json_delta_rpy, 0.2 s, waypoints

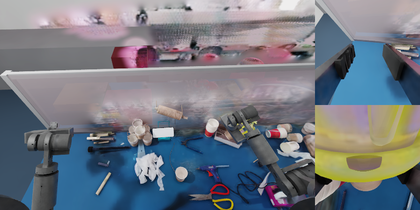R 612 -476 140, 32 -41 -85, -92 -36 -17, 66. L 521 527 301, 64 34 -69, 27 -94 -21, 44. Base. Camera 59 0 960, 71 1 -71, 0 -100 -1

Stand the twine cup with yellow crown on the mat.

{"right": {"position": {"x": -6.2, "y": 4.5, "z": 4.8}, "rotation": {"roll": -6.3, "pitch": -2.9, "yaw": 4.0}, "grip": 0.66}, "left": {"position": {"x": 0.1, "y": 0.0, "z": -0.1}, "rotation": {"roll": 0.0, "pitch": 0.0, "yaw": -0.1}, "grip": 0.44}, "base": {"forward": -0.1, "left": 0.0, "turn_left": 0.0}}
